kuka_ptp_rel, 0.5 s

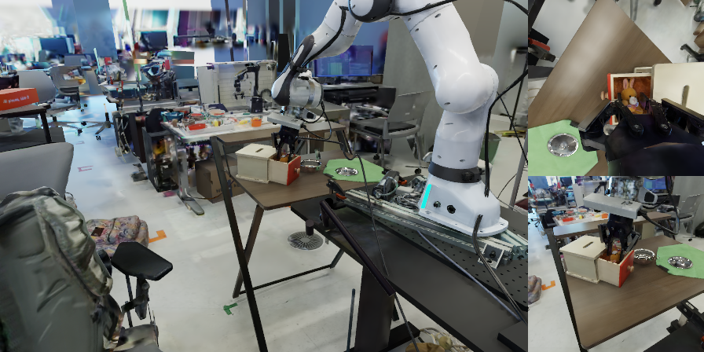R joints 25 35 -9 -113 28 150 46, 597 194 94, 4 18 -98, 79 60 14, 45. Camera -619 849 554, 85 -39 -36, -43 -91 -1

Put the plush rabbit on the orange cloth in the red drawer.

PTP_REL {A1 1.57, A2 -5.97, A3 -2.25, A4 -2.65, A5 -1.98, A6 -3.35, A7 1.70}
GRIP(44.7)
